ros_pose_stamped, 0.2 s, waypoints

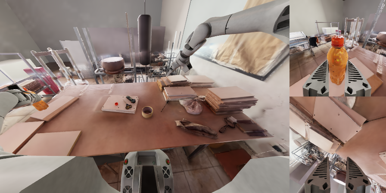R 628 -214 259, 61 11 -78, -56 76 -33, 74. L 372 897 147, 54 69 -48, 79 -61 0, 72. Base. Camera -107 25 566, 78 0 -63, 0 -100 0
right_pose: {position: {x: 0.6276, y: -0.2143, z: 0.2589}, orientation: {x: -0.342, y: 0.880, z: -0.064, w: 0.324}}
right_gripper: {position: 0.0736}
left_pose: {position: {x: 0.3723, y: 0.8971, z: 0.1471}, orientation: {x: -0.773, y: -0.378, z: -0.458, w: 0.223}}
left_gripper: {position: 0.0725}
base: {forward: 0.0000, left: 0.0000, turn_left: 0.000}

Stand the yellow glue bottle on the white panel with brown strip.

right_pose: {position: {x: 0.6278, y: -0.2141, z: 0.2588}, orientation: {x: -0.343, y: 0.882, z: -0.061, w: 0.317}}
right_gripper: {position: 0.0751}
left_pose: {position: {x: 0.3734, y: 0.9007, z: 0.1360}, orientation: {x: -0.768, y: -0.389, z: -0.455, w: 0.229}}
left_gripper: {position: 0.0664}
base: {forward: -0.0001, left: 0.0000, turn_left: 0.000}
